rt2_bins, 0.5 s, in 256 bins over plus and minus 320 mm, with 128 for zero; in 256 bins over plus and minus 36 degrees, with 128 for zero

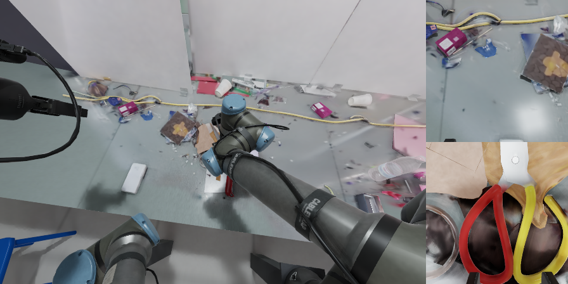R 493 -22 82, -1 -1 -100, 49 -87 0, 50. L 374 407 439, 51 2 -86, -1 -100 -3, 88. Camera 150 0 764, 49 6 -87, 13 -99 0

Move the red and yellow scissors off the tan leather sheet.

0 131 128 119 128 128 130 109 128 128 128 128 128 128 0
